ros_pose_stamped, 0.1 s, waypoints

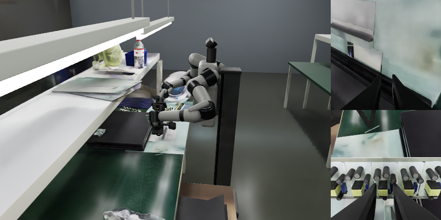R 319 39 143, -2 80 -59, 99 -6 -10, 21. L 285 223 98, 2 -58 -82, -10 81 -57, 14. Camera 30 1851 855, 12 -93 -34, -99 -13 0
right_pose: {position: {x: 0.3189, y: 0.0392, z: 0.1434}, orientation: {x: -0.665, y: -0.596, z: -0.294, w: 0.341}}
right_gripper: {position: 0.0210}
left_pose: {position: {x: 0.2853, y: 0.2230, z: 0.0984}, orientation: {x: 0.049, y: -0.952, z: 0.302, w: 0.007}}
left_gripper: {position: 0.0143}

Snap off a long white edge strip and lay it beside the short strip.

right_pose: {position: {x: 0.3183, y: 0.0394, z: 0.1432}, orientation: {x: -0.665, y: -0.593, z: -0.298, w: 0.342}}
right_gripper: {position: 0.0000}
left_pose: {position: {x: 0.3111, y: 0.1776, z: 0.1536}, orientation: {x: 0.028, y: -0.954, z: 0.299, w: -0.001}}
left_gripper: {position: 0.0163}
